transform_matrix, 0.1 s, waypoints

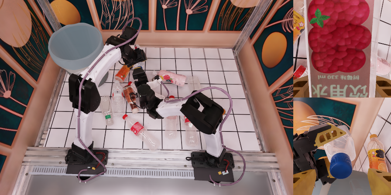R 388 56 184, 98 19 -3, 0 -20 -98, 66. L 466 67 179, 38 -30 -87, 18 -90 39, 51. Camera -154 1 903, 48 2 -87, 3 -100 -1
right matrix: 0.188 0.004 0.982 0.388 -0.962 -0.199 0.185 0.056 0.196 -0.980 -0.034 0.184; gripper: 0.066
left matrix: 0.906 0.180 0.384 0.466 0.306 -0.904 -0.299 0.067 0.293 0.388 -0.874 0.179; gripper: 0.051

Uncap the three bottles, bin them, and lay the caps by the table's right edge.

right matrix: 0.187 0.017 0.982 0.399 -0.965 -0.186 0.187 0.057 0.185 -0.982 -0.019 0.188
left matrix: 0.910 0.170 0.378 0.466 0.295 -0.906 -0.302 0.067 0.291 0.387 -0.875 0.179; gripper: 0.048
